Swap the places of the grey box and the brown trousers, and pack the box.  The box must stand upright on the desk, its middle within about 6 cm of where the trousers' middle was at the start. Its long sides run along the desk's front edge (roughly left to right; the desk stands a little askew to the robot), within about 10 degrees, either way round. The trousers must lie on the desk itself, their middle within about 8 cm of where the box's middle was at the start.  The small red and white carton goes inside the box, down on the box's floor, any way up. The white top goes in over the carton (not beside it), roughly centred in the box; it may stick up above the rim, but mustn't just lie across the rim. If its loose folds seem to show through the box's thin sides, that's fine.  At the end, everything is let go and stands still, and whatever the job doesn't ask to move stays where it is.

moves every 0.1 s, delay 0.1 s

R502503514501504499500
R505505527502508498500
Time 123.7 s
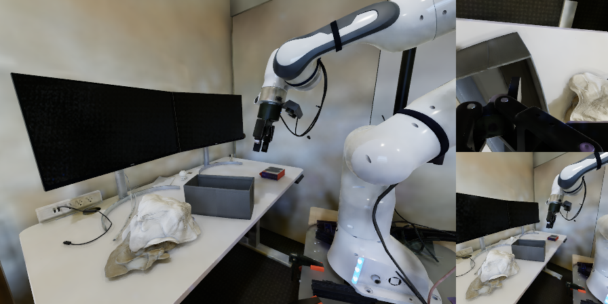C512 R529538400476596487454477414089e633460330

R509510551503515496491
R513513570505521493491
R515515584505525491486
R515516591505527490494
R515517594505527489489
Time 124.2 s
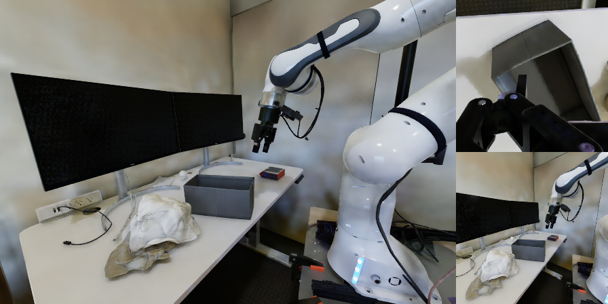C512 R533542420478597497434483427072e623454333

R516518596505527489494
R516518596505527489488
R516518596505527489493
R516518597505528489488
R516518597506528489494
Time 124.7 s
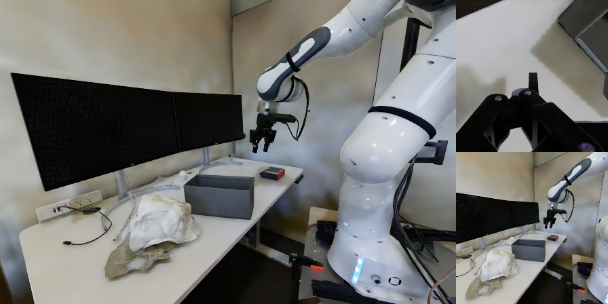C512 R538548451488599508412493452059e603445348

R516518598506528489489
R516519598506527489494
R516518598506527489489
R516518599506527489494
R516518599506527489489
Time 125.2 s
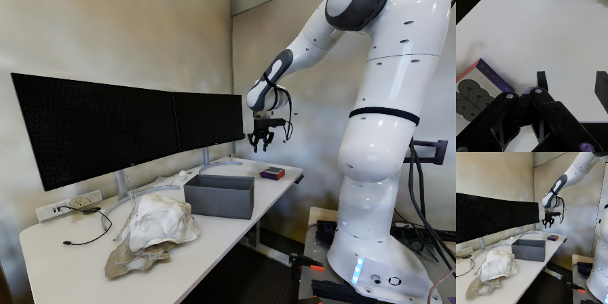C512 R544554482502599516401505484042e582446368

R515518600506528489494
R515519599506528489489
R515520598505528490494
R514527593504529490488
R512533590504530490493
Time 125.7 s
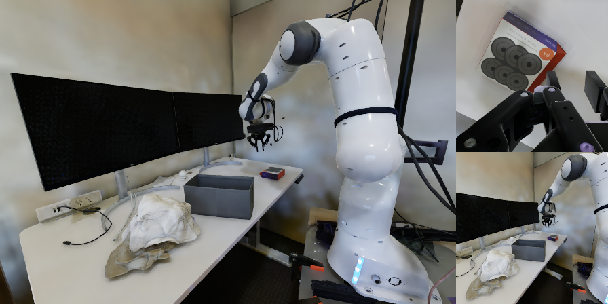C512 R551560514519596520403515519028e565459391

R510547582504530490494
R508558576505529491500
R506570565505528491500
R505576556505526491500
R502555540503519494500
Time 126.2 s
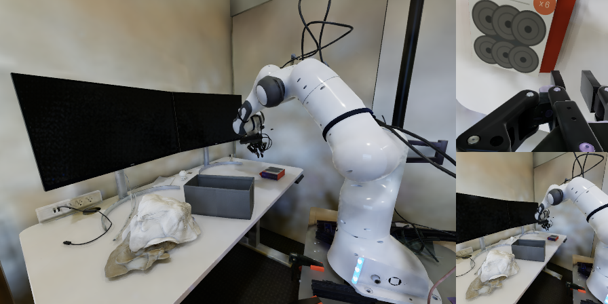C512 R556581537535592516418523552022e553482411

R499532527502511496500
R497509517501506498500
R497495510500504500500
R498491506500503501500
R500493504499503501500
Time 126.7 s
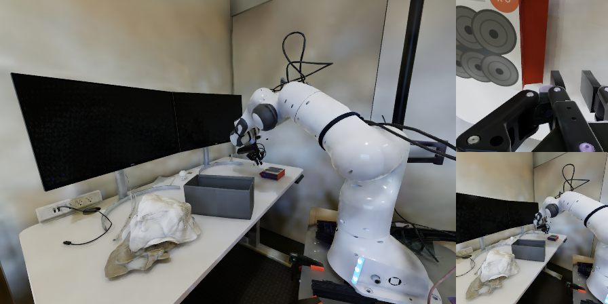C512 R555590543540590515423525559022e551498419

R501497503
R500500502
R499503501
R498503500
R499502500
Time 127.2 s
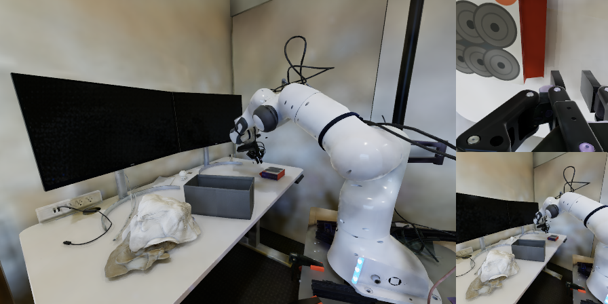C512 R556589544540590514424525560022e552499420

hold
hold
R500498499
R500498499
R500499499
R500499498
R501499499
R500499499
R500499498
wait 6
R500500498
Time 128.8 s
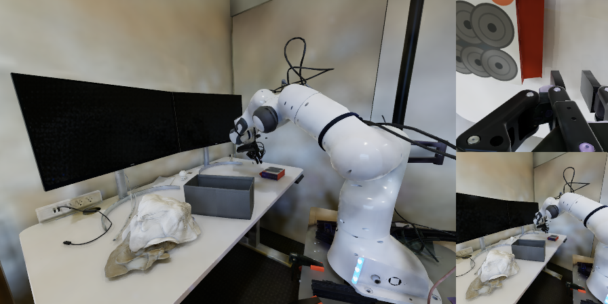C512 R556589544540590514424525560022e552500420

R500501498
R500501498
hold
hold
hold
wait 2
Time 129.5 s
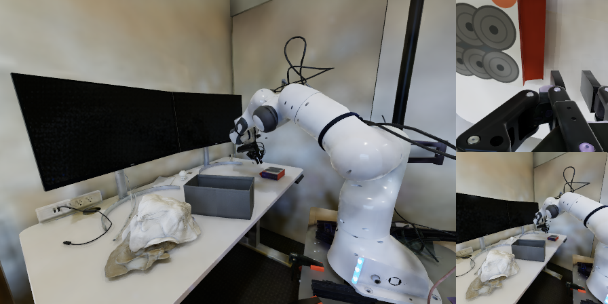C512 R555589544540591513424525560022e552499420

hold
R502510495499499498500
R504520490497499495500
R507527486495499493500
R509531486495499491500
R511527490497499492500
R512522495499499494500
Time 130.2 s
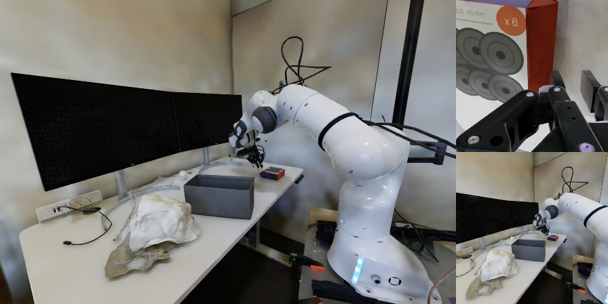C512 R556597538544590508425531558022e550500420

R513517498500500495500
R514513501502499496500
R514513502503499497500
R514514502503499497500
R511510503503499497500
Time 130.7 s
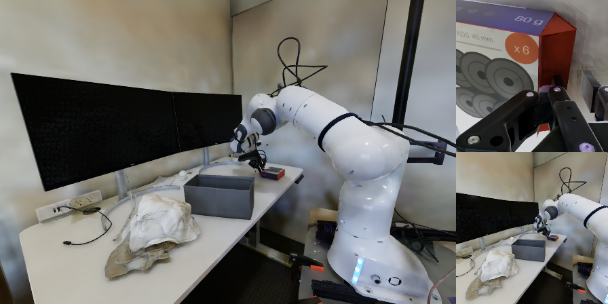C512 R559603534545589505426534558022e549501420

R508505505503499497500
R506500507504498497494
R507500506503498497494
R508499505503498497480
R508498505503499498484
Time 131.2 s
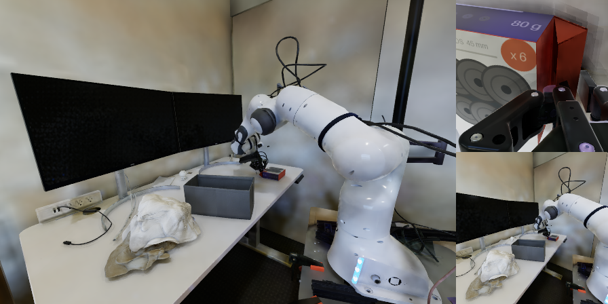C512 R560604534546589505426535558014e549501419

R508498505503499498486
R506504504503499499491
R503508504503499499500
R502509505502498499500
R502509505502498499500
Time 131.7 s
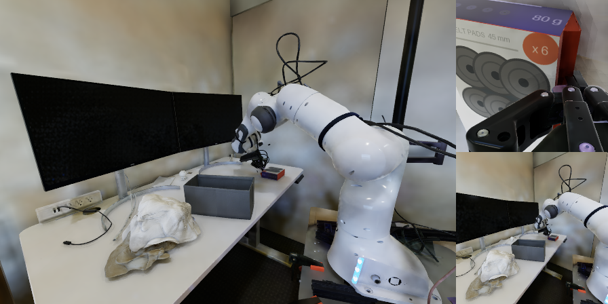C512 R562602534546588506426535558003e549498418

R502509505502498498497
R502509505502499499497
R502509505502499499497
R505496500
R508483496
R510469490
R512456487
R507443484502494499498
R502435481501488500498
R495429477501482500498
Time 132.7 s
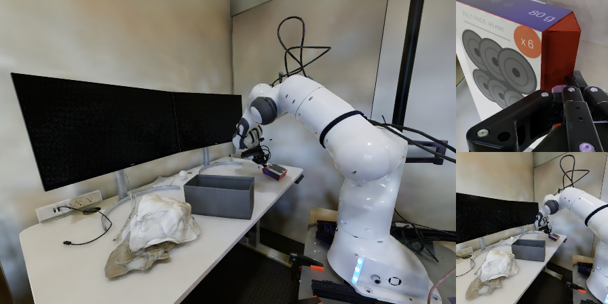C512 R563589530547588509425534557003e549487412

R491426474500478501498
R488424472500476501498
R488424471499475502498
R488424470499474502497
R488425470499473502498
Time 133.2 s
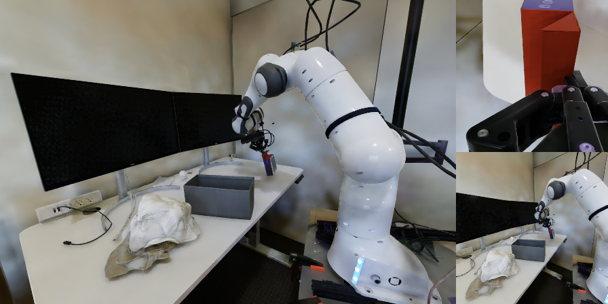C512 R557563522542588520413534536003e554467397

R484429466500472502498
R480434461500471502498
R474445453500468502498
R470455446500465502498
R466470440500465502498
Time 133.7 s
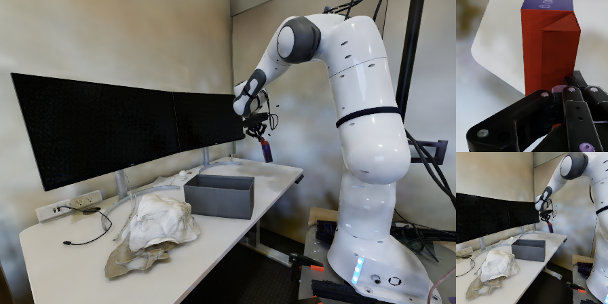C512 R547541508532589532406533503003e568451379

R464480437500465503498
R463488435501466503498
R463492436501467503498
R464494437501467503498
R464494438501468503498
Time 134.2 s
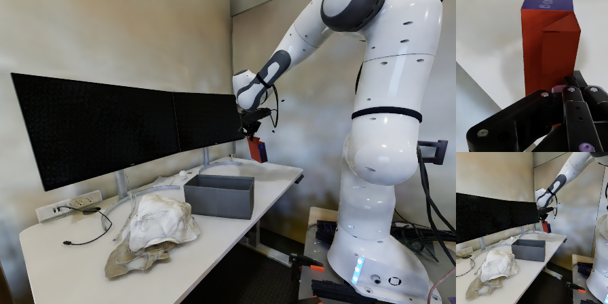C512 R530539483515590540411530465003e586444364

R464493440501468502498
R464492441502468502498
R463492442502468502498
R463492443502469503498
R463492444501469503498
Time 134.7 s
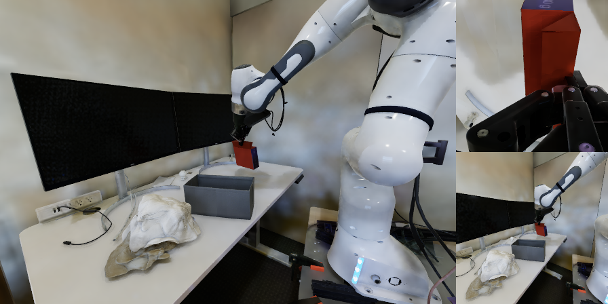C512 R514540457497591541431528434003e600444356

R462492445502469503498
R461492446501469503498
R460492445501469503498
R459492445500470503498
R458492444500470503498
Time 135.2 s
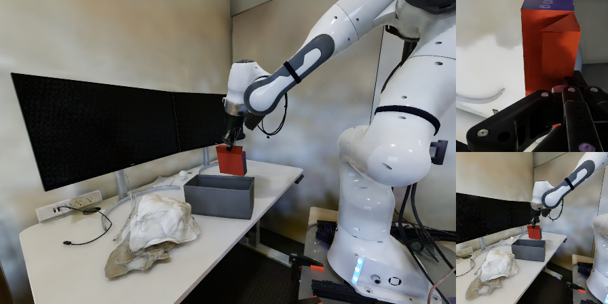C512 R499540433480591537460527412003e609446353

R470491464500479503498
R482491484500487503498
R492490501500494503498
R495490508500497502498
R496490510
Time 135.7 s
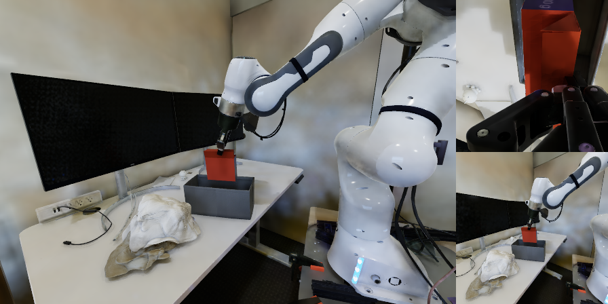C512 R492540422474591533476527407003e613447354

R496491510
R496491510
R497493509
R497495507
R498498504
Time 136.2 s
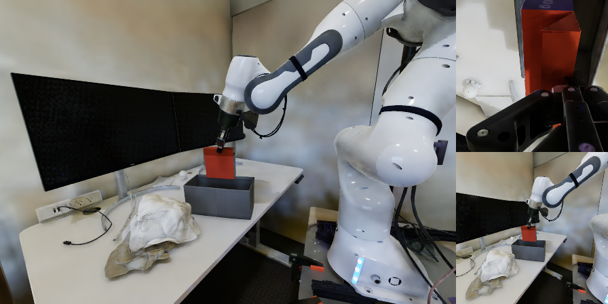C512 R492538424471590532477526406003e613447354

R499501502
R499502501
R499503500
R499502500
hold
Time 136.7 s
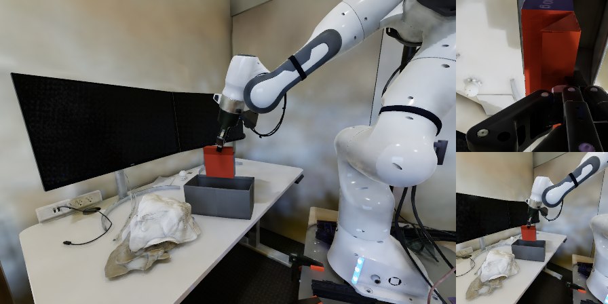C512 R492538424471590532477526406003e613447355

hold
hold
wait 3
R500514501
R499528502500499501498
R500544505
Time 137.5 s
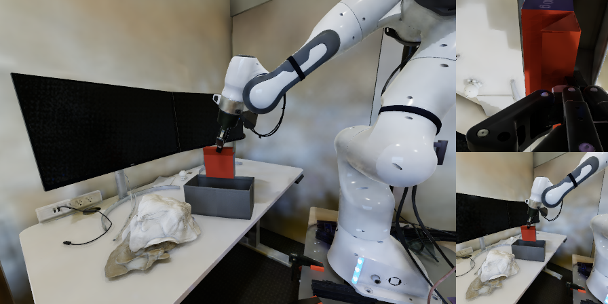C512 R491539424471590532477526406003e610446355

R502555508
R505557512
R507556514
R507551514
R506548512
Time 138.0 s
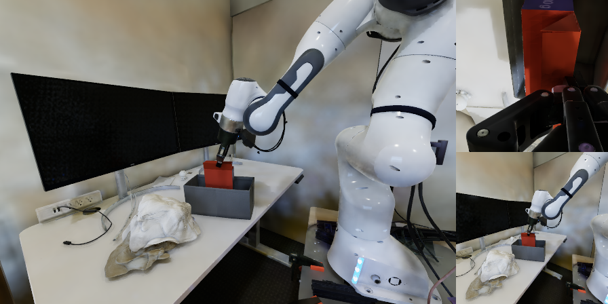C512 R491558427471590531478526406003e597444358

R505540509
R505535506500501501498
R504530502498501501498
R504527500497501502498
R502521490490501503498
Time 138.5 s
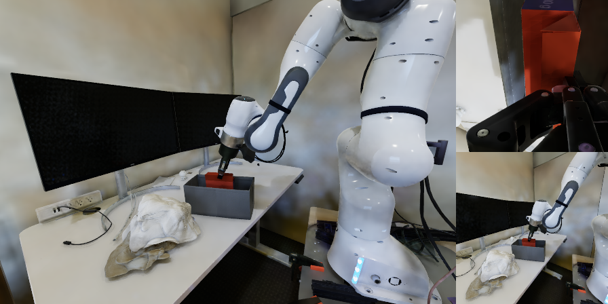C512 R491571430471591531478525406003e585444362

R499517481484500505498
R497515474479499506498
R497515470475498507498
R501520469473497506497
R504525469471496505497
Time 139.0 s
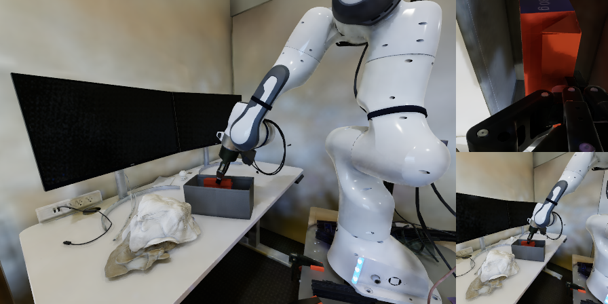C512 R488574427463592513474503403003e583445368

R507528474475496503497
R509527481480497502497
R505522486484497502497
R501518488485497503497
R499513489488498503498e512511531
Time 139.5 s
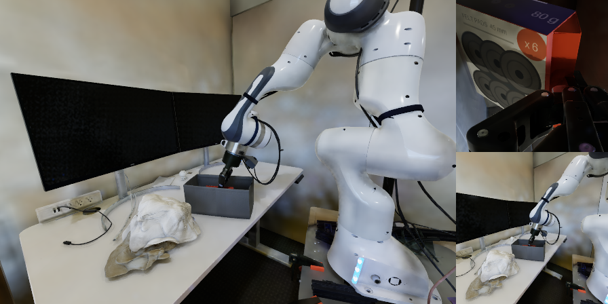C512 R490583423461592493476482405003e584447377

R499508490491498502498
R499505489493498502498
R500504490495498501498
R501504490495497500514
R501504490496497500508
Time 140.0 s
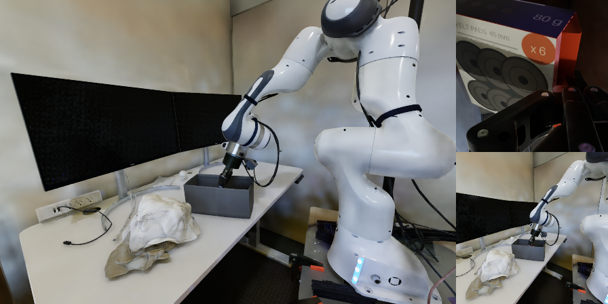C512 R489584422459591489476477406004e586449381

R501497492496498500507
R502489496
R503482499
R504478501
R505473505
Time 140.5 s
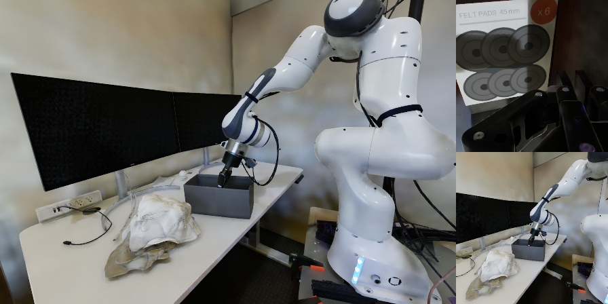C512 R489580421458590485479474406011e588448380

R506469506
R506477505
R505486502
R505495499
R505500496
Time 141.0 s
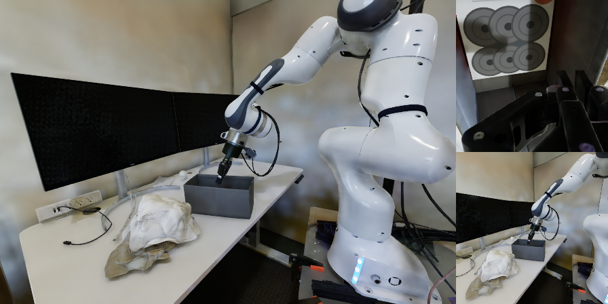C512 R489572423458589485480475405011e593447377

R504501496
R504502496
R504502497
R504503498
R504503499
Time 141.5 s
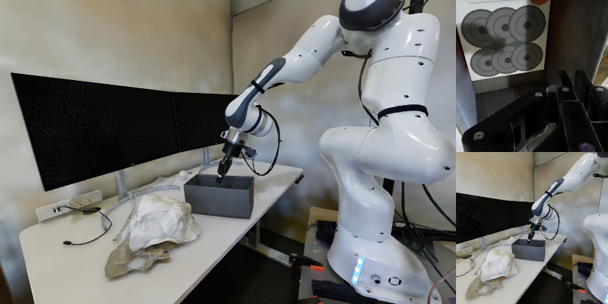C512 R490571422459590485478474406011e594447376

R503503499
R501502500
hold
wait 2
R497486499
R494472496
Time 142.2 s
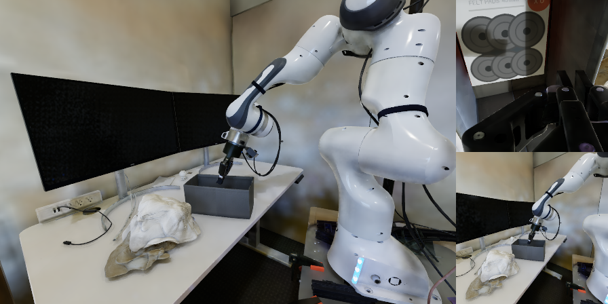C512 R490572422460590485477474406011e595447375

R487461490499509497510
R481454486498518495510
R475454480496527493520
R471458477496533491512
R468465474495536489522
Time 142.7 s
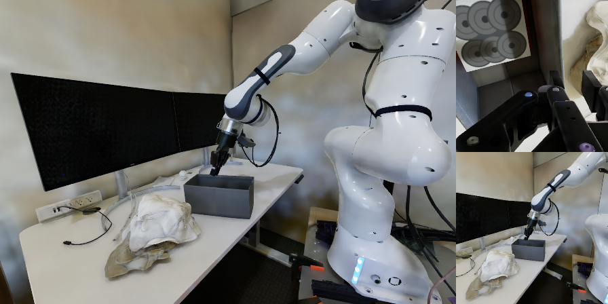C512 R483558416464593492455475414033e596445368

R467471474495537488512
R461478471495538487521
R455484469496538486512
R448491466496538486521
R443496464496538485512
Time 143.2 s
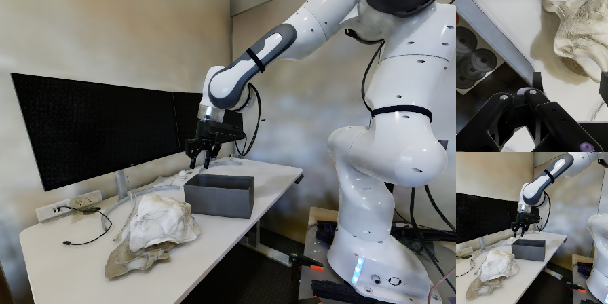C512 R470549402476597500418479447056e588444360

R440499463497539485522
R438500462497539485514
R435500460497539485522
R434499458496538486514
R449498470497527490510
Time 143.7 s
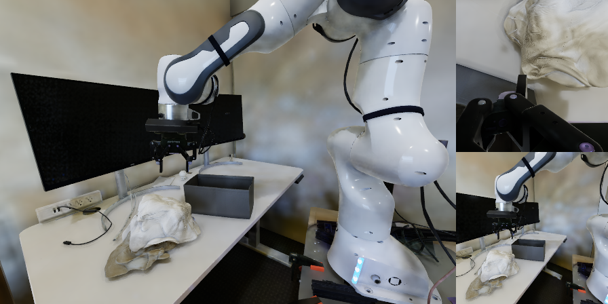C512 R451549387495600503400495494085e568446357

R464499481497516494500
R479498491497507497500
R489496495497503499500
R493494495497502500500
R495493494497501500500
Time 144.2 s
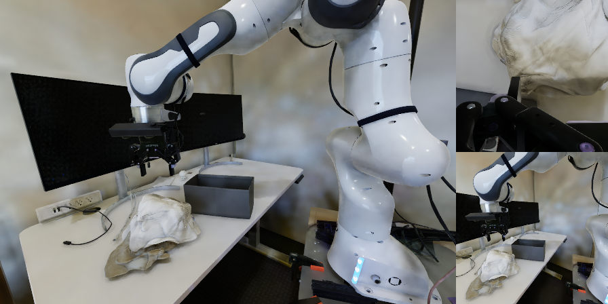C512 R444550383500600503400500507089e556449355

R495495494
R496498495
R497501497
R499502498
hold
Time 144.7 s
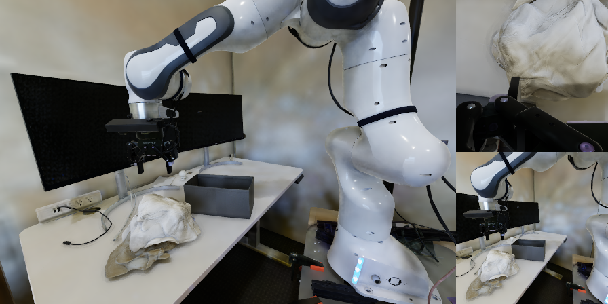C512 R442548382500600501400500508089e556450354

hold
hold
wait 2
R501512500
R501526500
R501543500499501501500
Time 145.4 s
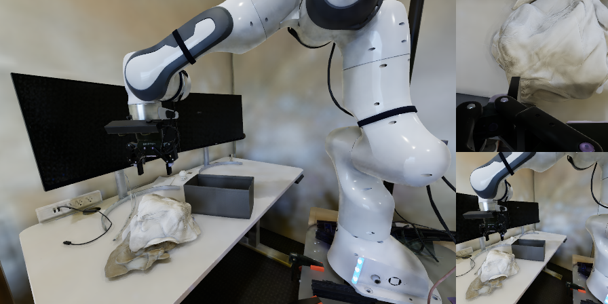C512 R443550382501600501400501507089e554450354

R499556500
R499559500
R499556501
R499550500
R499545500
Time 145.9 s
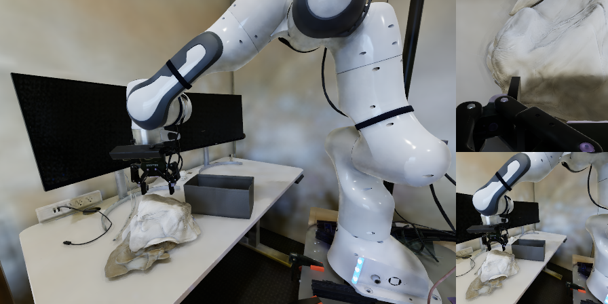C512 R443569382502600500400502509089e547454353

R499543501
R499542501
R499530501501500503460
R500519501501500503460e496503504
R500508500501500503460e501500504
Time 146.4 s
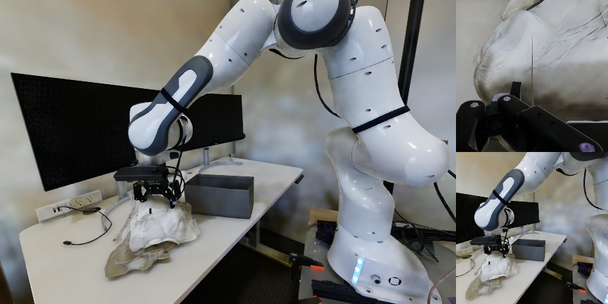C512 R442582382502600500400502509075e542457352

R500502500500500503460
R502501501500500502460
R504503500500500501460
R505504500501500501460
R504504500501500501466
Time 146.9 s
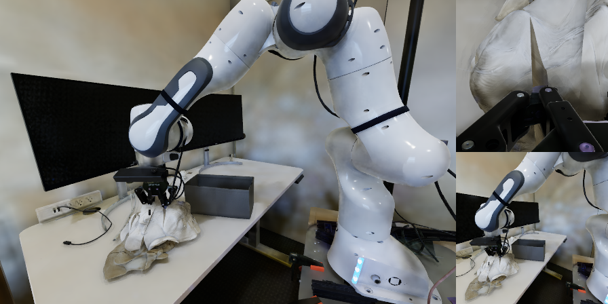C512 R442582382501600499400501509024e541457353

R502504500501500501477
R502503500501500501482
R502503500501500500482
R502502500501500500482
R502502500
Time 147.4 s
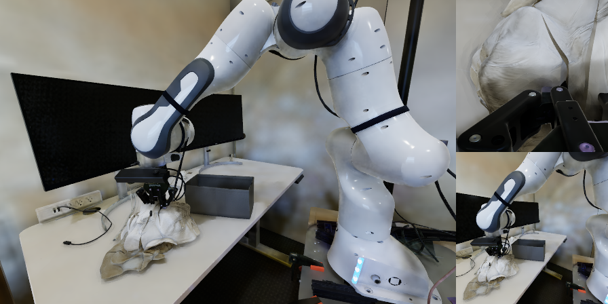C512 R442582382499600500400500508019e542457353

R503488502
R504475503
R506452504
R509432505500502499490
R512416506500503499490
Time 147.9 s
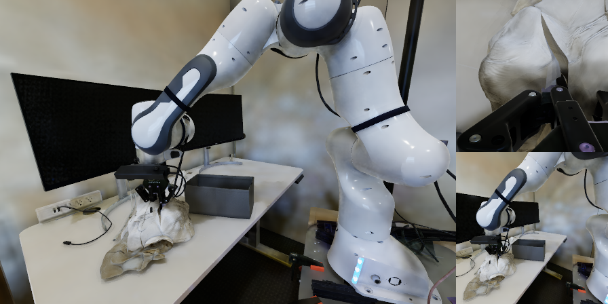C512 R442576382499600500400499507019e546455354

R512407508500503499490
R518409515500504499490
R524414521500504498490
R536433534500505498490
R545449545500506498490
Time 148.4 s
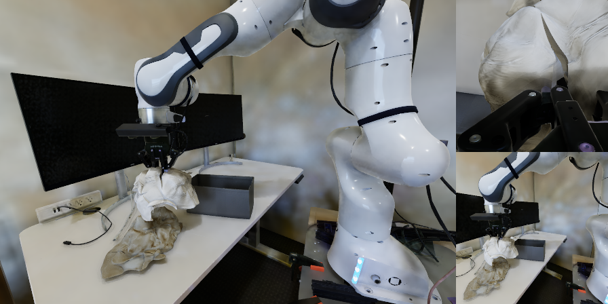C512 R449545390498600500400498510019e562448357

R553469553500507498490
R559483555500506498490
R562492554499505498490
R563495553499504499490
R562494552498503499490
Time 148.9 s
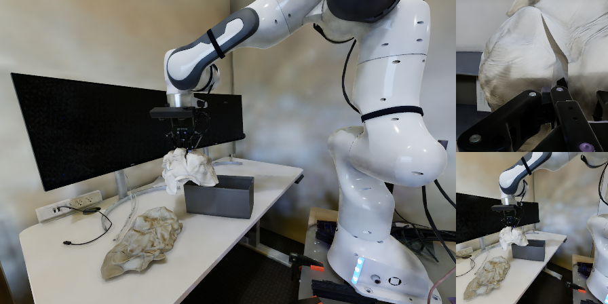C512 R466541410500600501402499518019e573445360

R560494552499503500490
R559493552499503501490
R558494553499503501490
R540494536
R523494519
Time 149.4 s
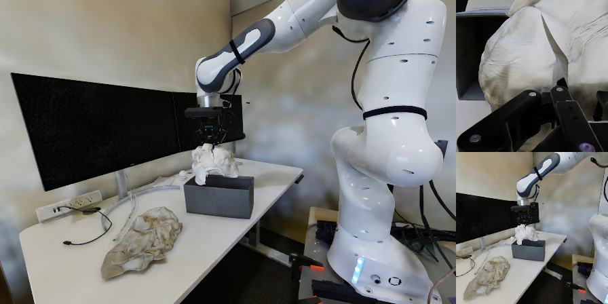C512 R488541431500600500403500523019e582444362

R507493505
R500494499
R499494499
R499494499
R499494500
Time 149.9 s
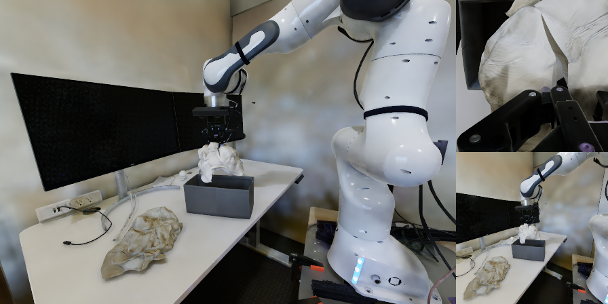C512 R490541432500600500403500523019e584444362

R500495500
R501496501
R501498501
hold
hold
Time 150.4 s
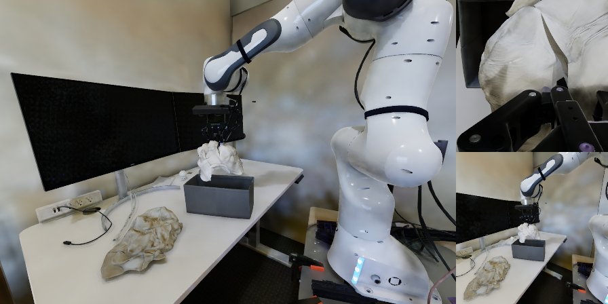C512 R490539432499600500403499522019e585444362

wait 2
R498511503
R495522505500501499490
R494534506
R492541507
R491545505
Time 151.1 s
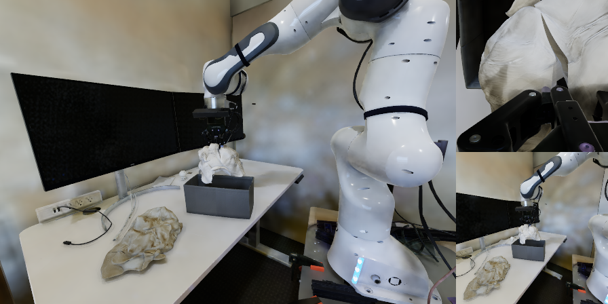C512 R490545433501600501403501522019e582444363

R492545503
R493544502
R494542501
R494542501
R494542501
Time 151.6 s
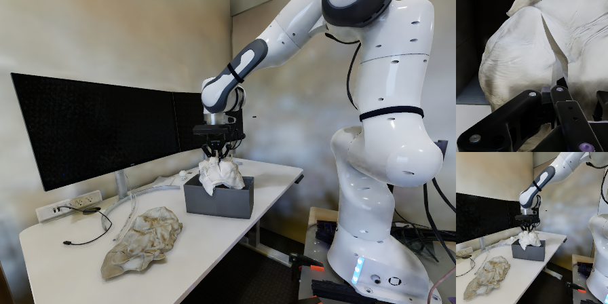C512 R489560433502600501402502522019e574445364

R495542502
R495543502
R496532502
R496521503
R496511503499502502540
